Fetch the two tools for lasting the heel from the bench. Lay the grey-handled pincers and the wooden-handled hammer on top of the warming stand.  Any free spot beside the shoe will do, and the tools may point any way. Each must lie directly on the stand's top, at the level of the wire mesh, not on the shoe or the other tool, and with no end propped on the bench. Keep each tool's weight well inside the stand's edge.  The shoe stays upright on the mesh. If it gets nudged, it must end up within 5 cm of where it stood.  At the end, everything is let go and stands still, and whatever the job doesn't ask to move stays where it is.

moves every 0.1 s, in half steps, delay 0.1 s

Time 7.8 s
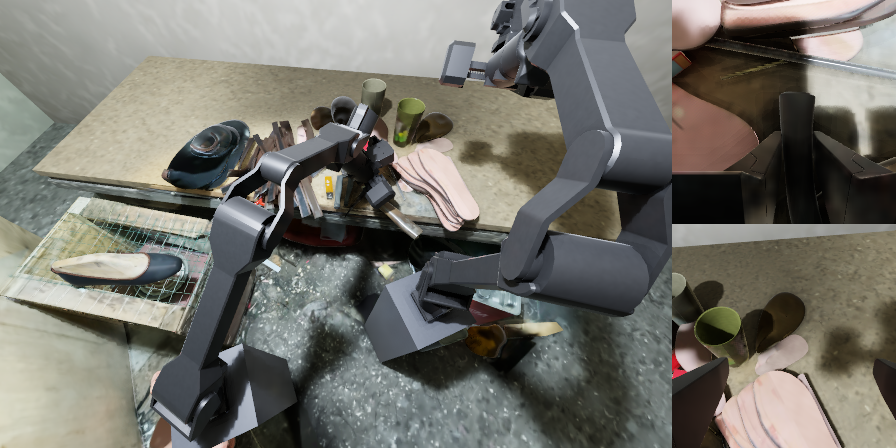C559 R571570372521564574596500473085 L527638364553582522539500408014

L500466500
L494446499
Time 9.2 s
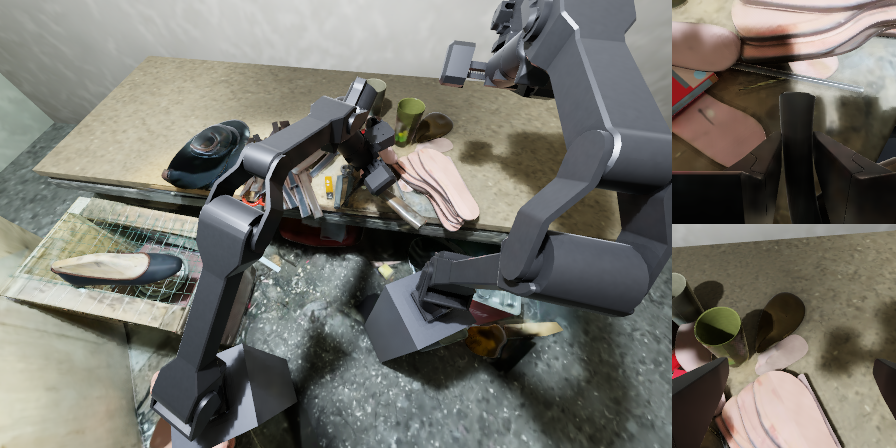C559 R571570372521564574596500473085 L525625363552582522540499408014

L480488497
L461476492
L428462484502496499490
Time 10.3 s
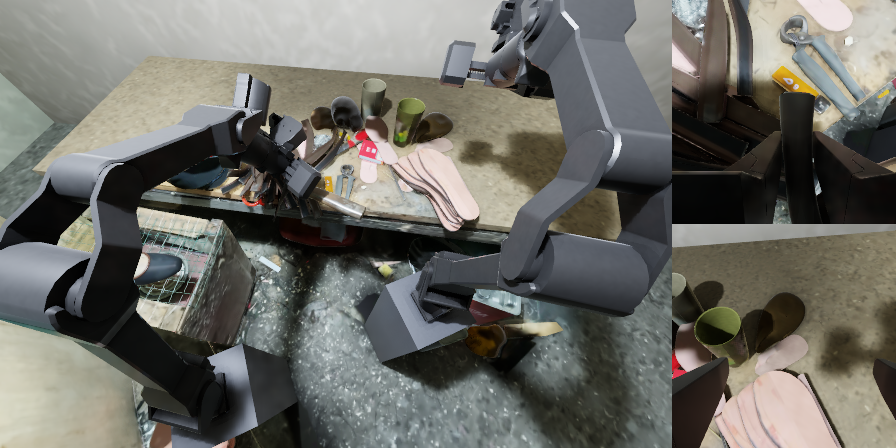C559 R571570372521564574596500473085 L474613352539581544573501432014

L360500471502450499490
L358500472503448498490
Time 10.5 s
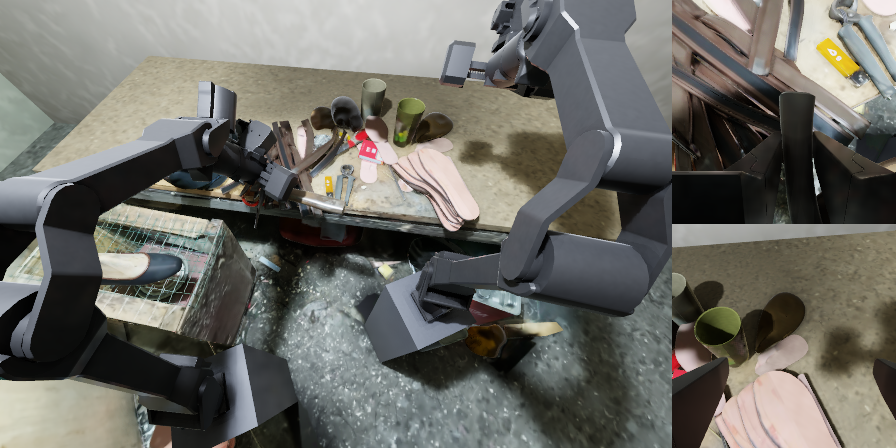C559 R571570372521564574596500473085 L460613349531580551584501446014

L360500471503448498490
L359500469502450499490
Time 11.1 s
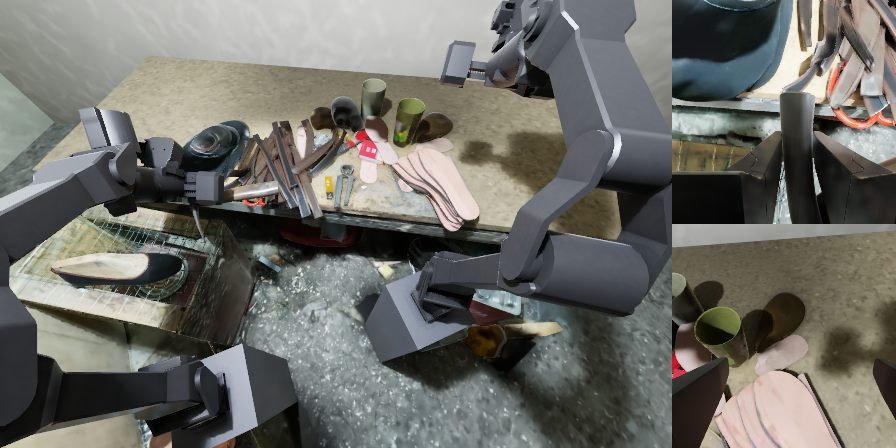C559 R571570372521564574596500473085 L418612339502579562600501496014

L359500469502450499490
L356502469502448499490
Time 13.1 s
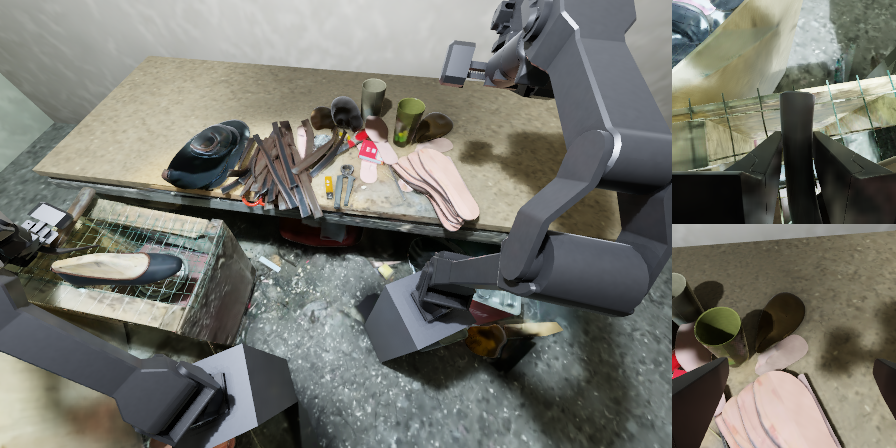C559 R571570372521564574596500473085 L319641316442578524535497594014

L500526500
L500516500
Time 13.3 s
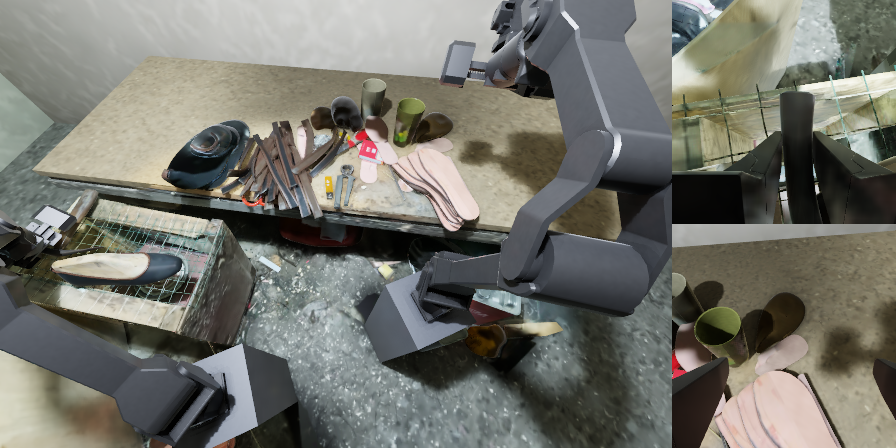C559 R571570372521564574596500473085 L319643316442577524535497594014

L500504500
hold
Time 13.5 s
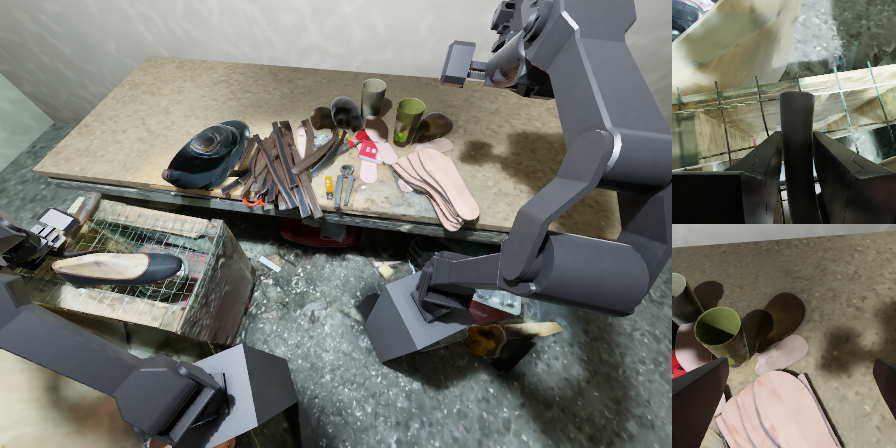C559 R571570372521564574596500473085 L319645316442578524535497594014

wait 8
L498500501500500500515
L497500500500500500515
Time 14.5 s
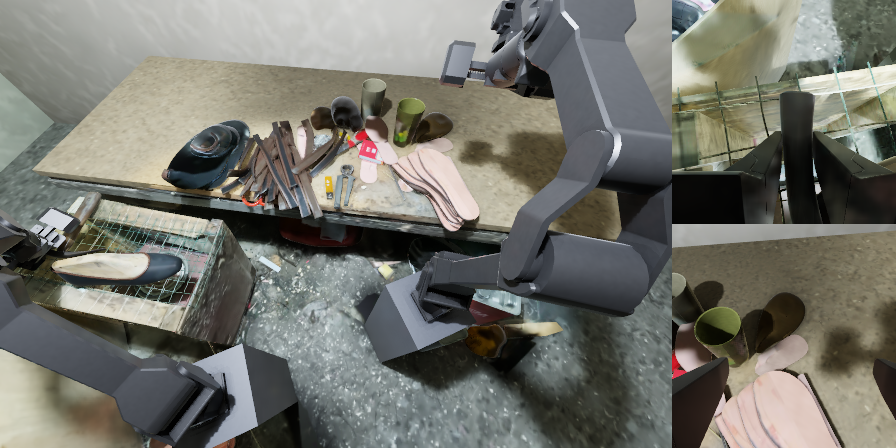C559 R571570372521564574596500473085 L319644316442578524535497594014

L500502500500500500514
hold
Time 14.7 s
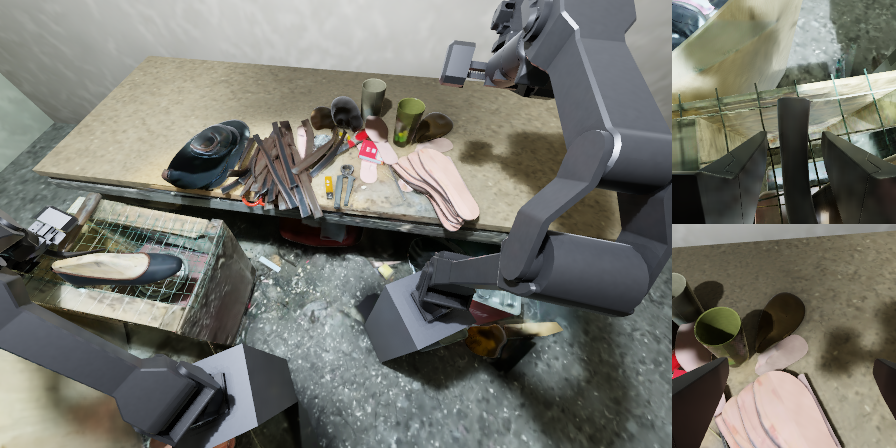C559 R571570372521564574596500473085 L319644317441577525535497593030

hold
hold
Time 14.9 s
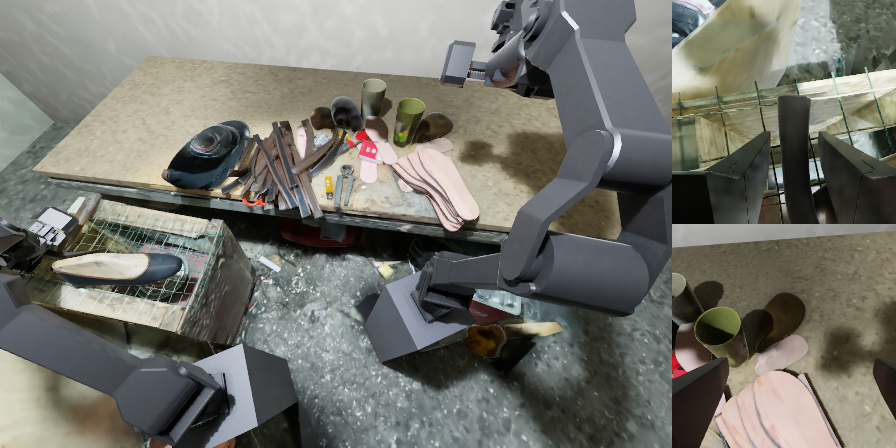C559 R571570372521564574596500473085 L319644317441577525535497593028

hold
L500480500
L502458499
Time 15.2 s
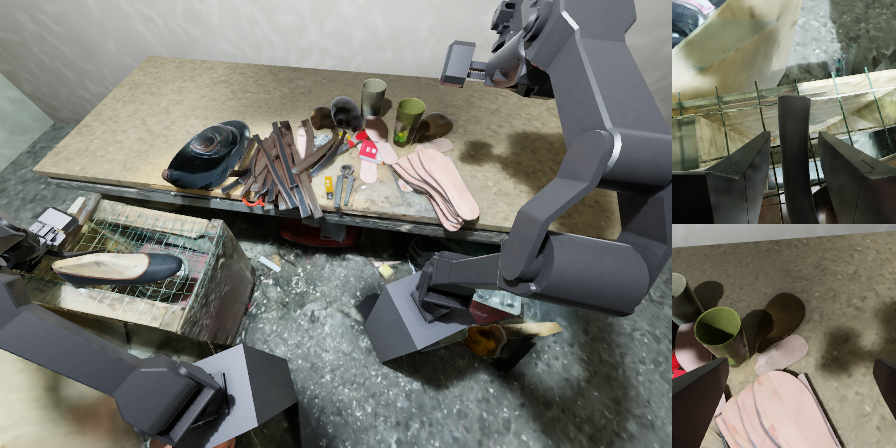C559 R571570372521564574596500473085 L319644317441577525535497594028

L510424503500502500511
L516402505500502500511
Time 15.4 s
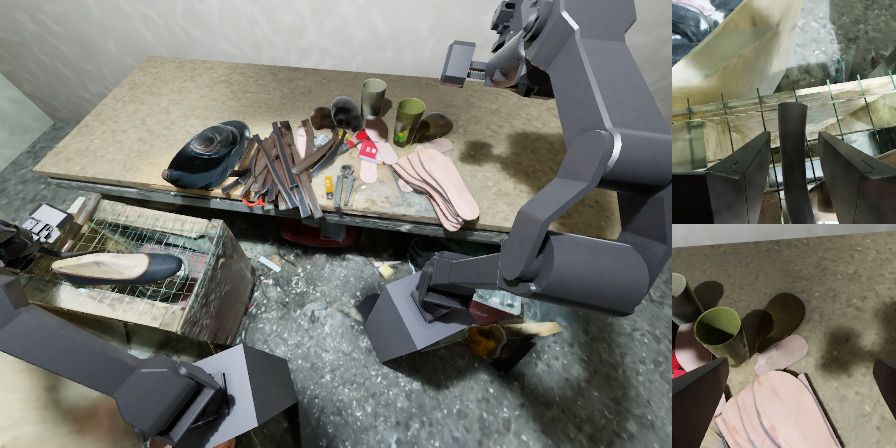C559 R571570372521564574596500473085 L319638316442577525535497593030

L539390508499504498523
L560386512499506498515
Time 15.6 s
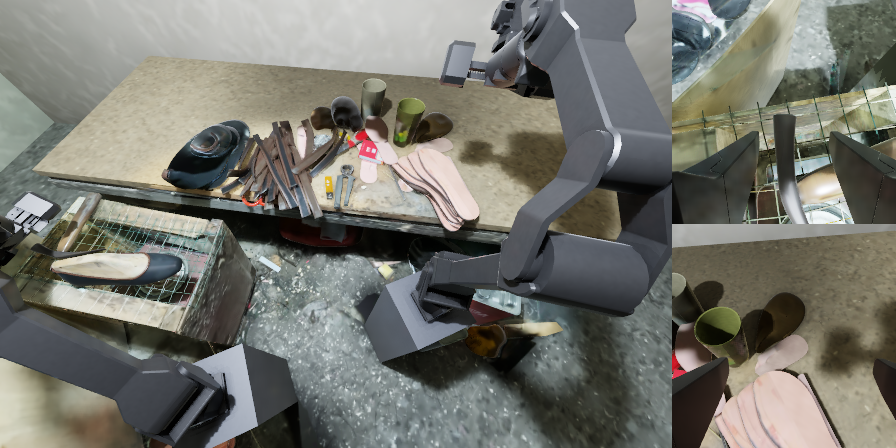C559 R571570372521564574596500473085 L321628317442577525536497593044

L595422516496514498509
L621454524493522498500
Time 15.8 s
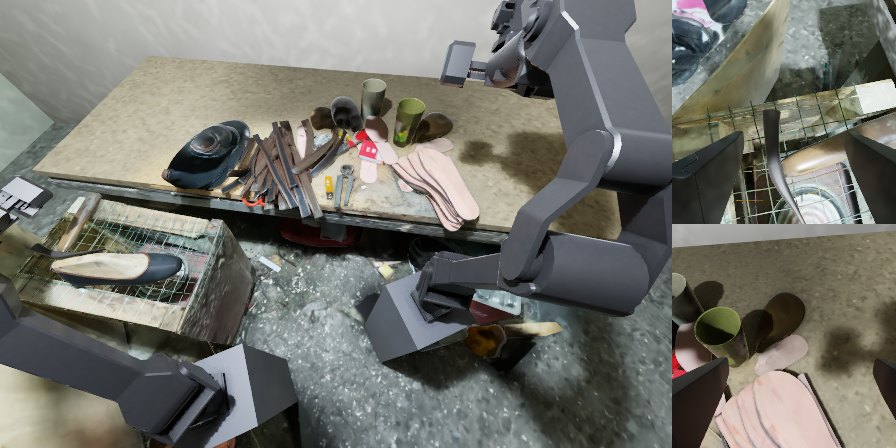C559 R571570372521564574596500473085 L328617319443578526539498592057

L635488526490528497500
L635498526490528497500
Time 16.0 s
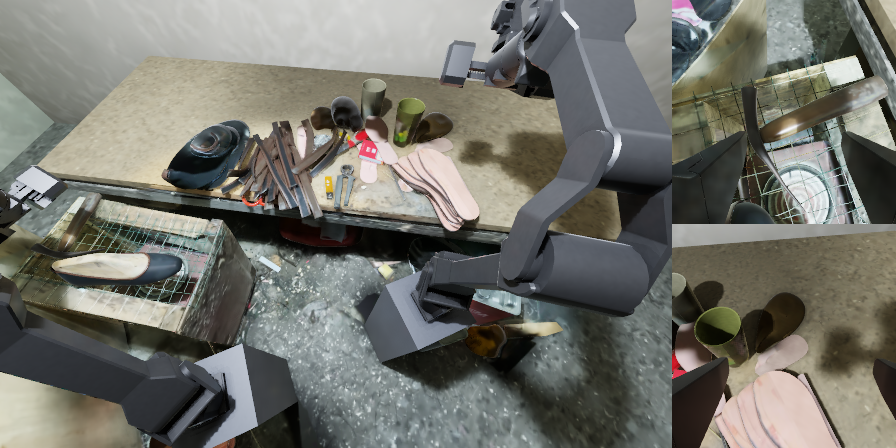C559 R571570372521564574596500473085 L340613321446579529547499588056

L631502524492526496500
L627500524492526496500
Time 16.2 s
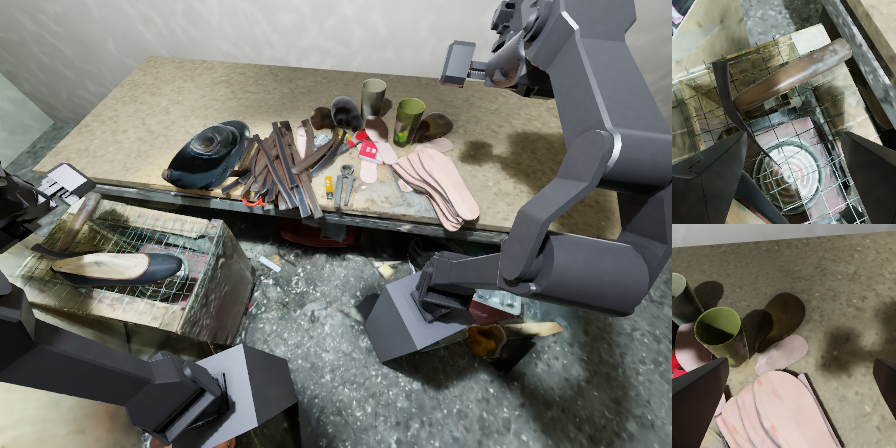C559 R571570372521564574596500473085 L354613324450580532555502583056

L629498525492528496500
L634500524492528496500
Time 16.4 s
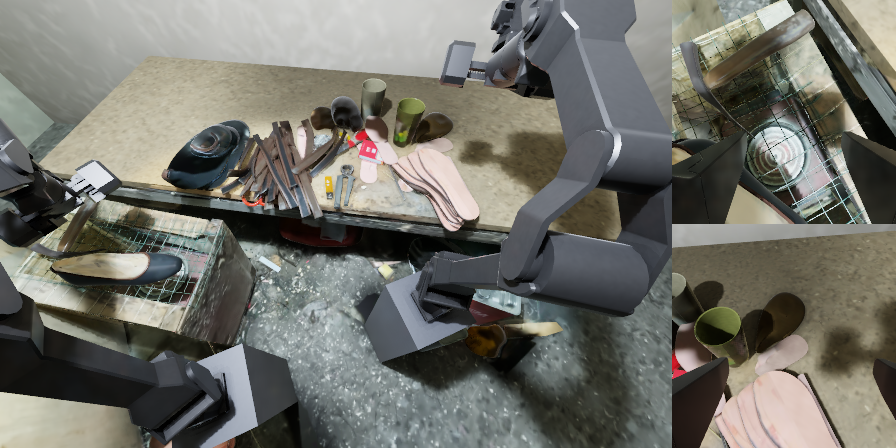C559 R571570372521564574596500473085 L366612326454582534563503578056

L637500524492528496500
L634500524492528496500
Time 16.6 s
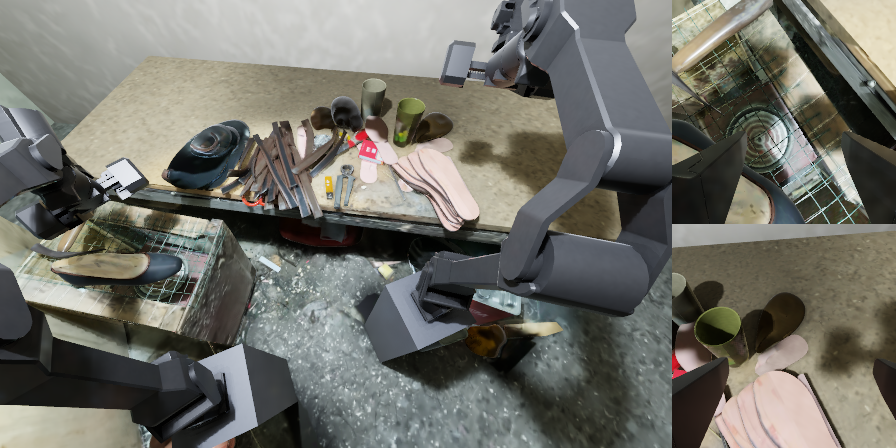C559 R571570372521564574596500473085 L380612328459584536571504571056

L634502524492528496500
L635502523492528496500
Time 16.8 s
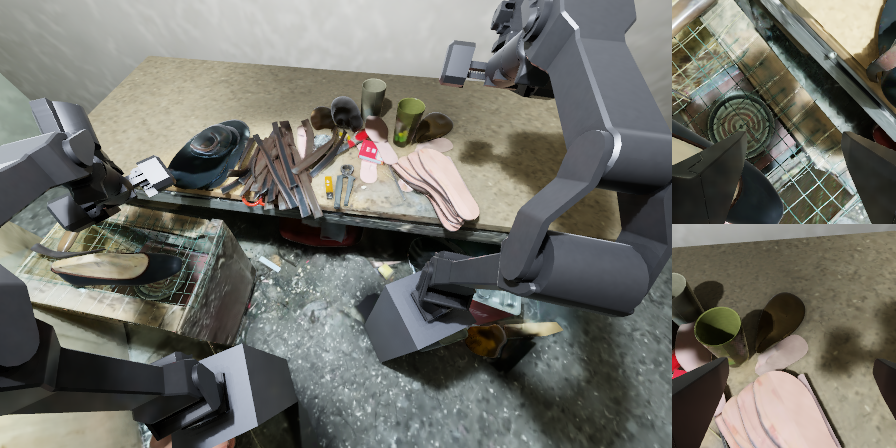C559 R571570372521564574596500473085 L393612331463585538577505563056

L635500523492528496500
L635502523490528497500
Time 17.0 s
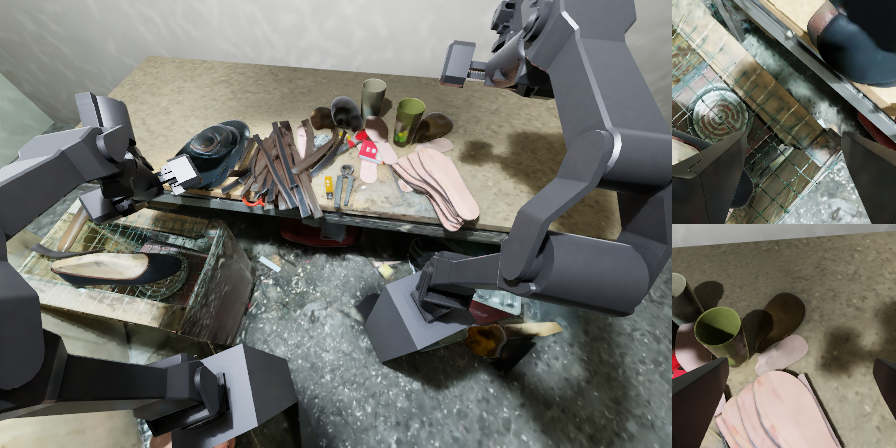C559 R571570372521564574596500473085 L407612333468587539583506555056

L629500525493526498500
L625502523492526496500
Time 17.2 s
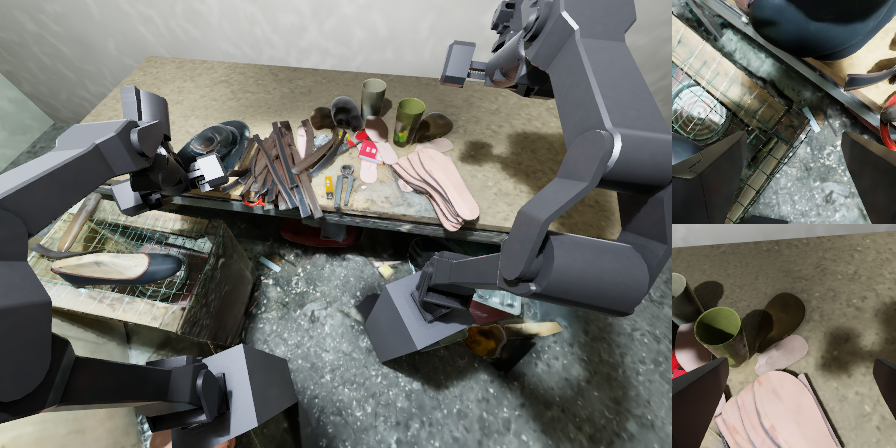C559 R571570372521564574596500473085 L420612336473588539588507546056

L628500523492526496500
L631500524490526497500
